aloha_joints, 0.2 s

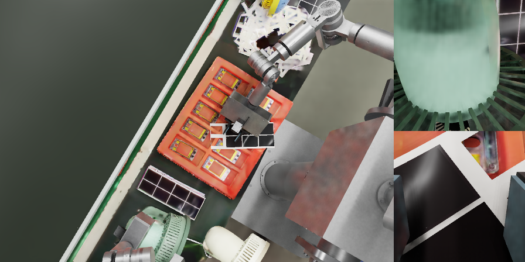R joints 148 -78 2 79 -105 43 -25, 321 -24 88, 4 64 -77, 100 -6 0, 41. L joints -144 -76 119 -103 -54 139 -52, 417 391 300, -1 -2 -100, -2 -100 2, 82. Camera 360 141 1268, 6 -9 -99, -87 -50 -1
[-2.519, -1.334, 2.081, -1.803, -0.937, 2.424, -0.908, 1.00, 2.580, -1.366, 0.037, 1.384, -1.824, 0.743, -0.441, 0.50]

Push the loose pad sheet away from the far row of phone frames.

[-2.519, -1.334, 2.081, -1.803, -0.937, 2.424, -0.908, 1.00, 2.564, -1.374, 0.055, 1.375, -1.835, 0.758, -0.450, 0.48]
